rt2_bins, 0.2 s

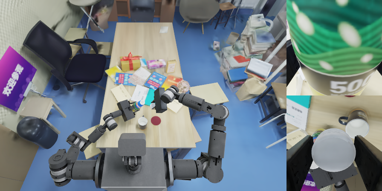R 456 -123 284, 21 33 -92, -97 -7 -25, 41. L 535 12 138, 58 -67 -47, -81 -41 -42, 67. Camera -157 -41 1295, 57 -1 -82, -1 -100 0

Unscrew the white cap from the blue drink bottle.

0 109 93 115 118 133 129 255 125 127 139 149 108 119 179
